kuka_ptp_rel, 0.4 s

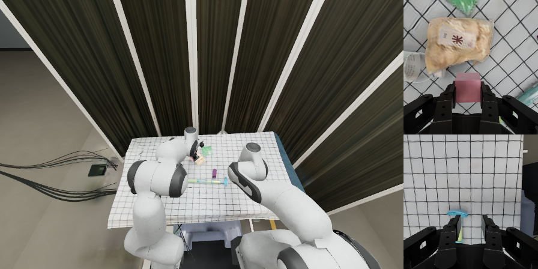R joints 5 -26 4 -156 3 130 52, 365 -192 221, 0 1 -100, -100 2 0, 31. L joints -13 19 0 -121 0 140 -12, 563 121 113, -1 0 -100, -71 -70 1, 29. Camera -53 49 1141, 64 0 -77, 1 -100 0

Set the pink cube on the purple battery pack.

R: GRIP(31.1)
L: PTP_REL {A1 -3.26, A2 -1.26, A3 -1.30, A4 -2.19, A5 0.75, A6 1.24, A7 -4.26}
L: GRIP(0.2)
